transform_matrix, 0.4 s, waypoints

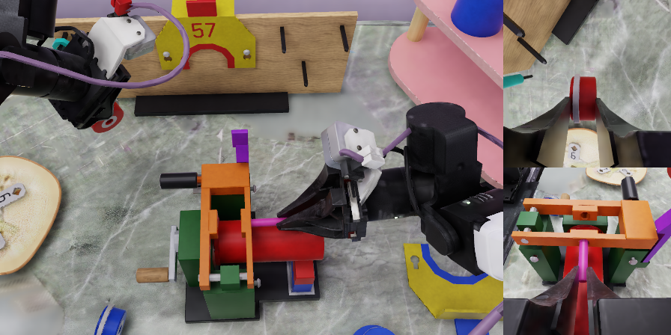R 253 -47 165, -6 99 -16, 100 6 3, 9. L 434 211 162, 52 -35 -78, -75 -62 -23, 28. Camera 5 -10 706, 51 1 -86, 1 -100 -1
right matrix: -0.037 0.998 -0.056 0.253 0.158 0.061 0.985 -0.047 0.987 0.027 -0.160 0.165; gripper: 0.009
left matrix: 0.405 -0.753 0.519 0.434 -0.707 -0.618 -0.345 0.211 0.580 -0.227 -0.782 0.162; gripper: 0.028

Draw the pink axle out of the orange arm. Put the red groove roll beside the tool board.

right gripper: 0.000
left matrix: 0.257 -0.843 0.473 0.462 -0.732 -0.490 -0.474 0.229 0.631 -0.224 -0.743 0.107; gripper: 0.016
